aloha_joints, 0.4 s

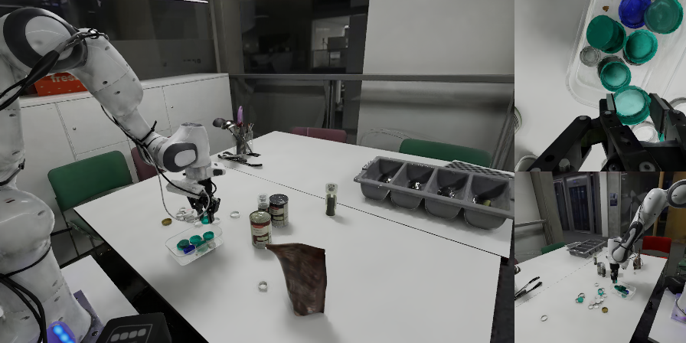R joints 17 14 -10 -139 6 152 -11, 485 50 87, -2 -1 -100, -24 97 0, 39. Camera 29 -668 628, 65 64 -41, 68 -73 -6
[0.292, 0.248, -0.172, -2.422, 0.106, 2.656, -0.199, 0.44]

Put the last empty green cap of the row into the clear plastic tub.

[0.270, 0.326, -0.152, -2.452, 0.161, 2.771, -0.276, 0.00]
